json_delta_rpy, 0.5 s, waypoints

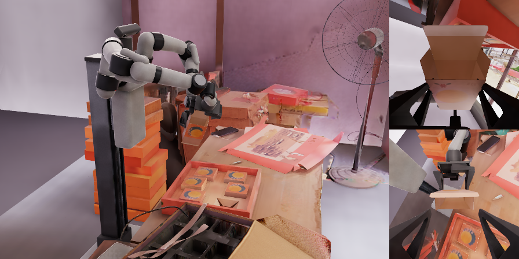R 365 -61 276, -47 55 -69, 87 42 -26, 88. L 312 -4 190, 38 -90 -22, 87 43 -24, 80. Camera 906 -1661 824, -32 88 -34, 94 34 0

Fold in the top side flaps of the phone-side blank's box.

{"right": {"position": {"x": 0.5, "y": 1.6, "z": -4.0}, "rotation": {"roll": -0.1, "pitch": 0.1, "yaw": -0.3}, "grip": 1.00}, "left": {"position": {"x": 1.7, "y": -0.3, "z": 1.0}, "rotation": {"roll": 0.2, "pitch": 0.0, "yaw": 0.3}, "grip": 0.85}}
